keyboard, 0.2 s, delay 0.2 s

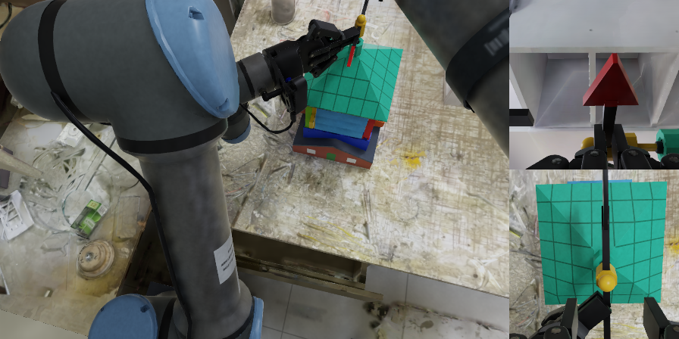R 139 421 508, 0 100 0, 94 1 -33, 46. L 119 495 482, 93 0 38, 1 100 0, 7. Camera 885, -12 91 40, 99 13 0

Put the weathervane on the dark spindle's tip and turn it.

R> x1 L> f2 x6
